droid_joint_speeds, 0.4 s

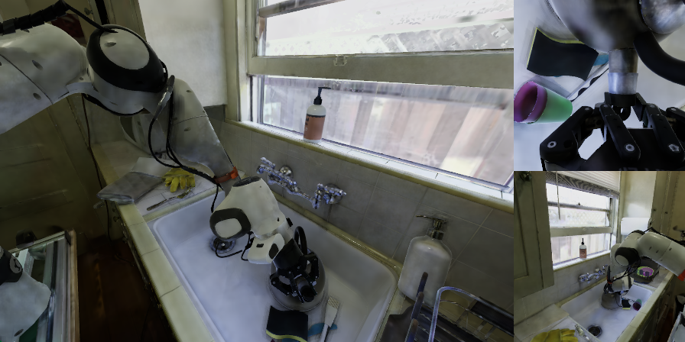R joints 18 63 -34 -114 53 185 70, 540 -328 -22, 17 -53 -83, 83 -38 41, 35. Camera 236 -464 501, 58 67 -46, 76 -65 2

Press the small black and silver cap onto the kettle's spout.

[0.08, 0.10, -0.06, 0.06, 0.00, -0.07, 0.09, 1.00]
